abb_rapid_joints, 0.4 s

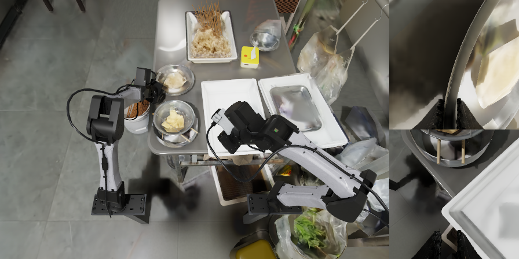R joints 51 67 73 -62 1 0, 182 -86 237, 35 41 -84, 77 -64 1, 15. L joints -10 126 85 -10 16 -72, 531 164 33, 55 -39 -74, 61 -42 67, 12. Camera -164 10 952, 47 0 -88, 0 -100 0
T_ROB_R: MoveAbsJ [51.2,67.2,72.8,-62.3,1.0,0.3], vmax, fine, tool0;
T_ROB_R: g_MoveTo 15.3;
T_ROB_L: MoveAbsJ [-10.3,125.6,84.9,-9.7,15.8,-71.7], vmax, fine, tool0;
T_ROB_L: g_MoveTo 12.4;

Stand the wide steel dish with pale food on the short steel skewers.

T_ROB_R: g_MoveTo 16.4;
T_ROB_L: MoveAbsJ [-10.3,125.5,85.1,-10.4,15.8,-71.7], vmax, fine, tool0;
T_ROB_L: g_MoveTo 0.0;
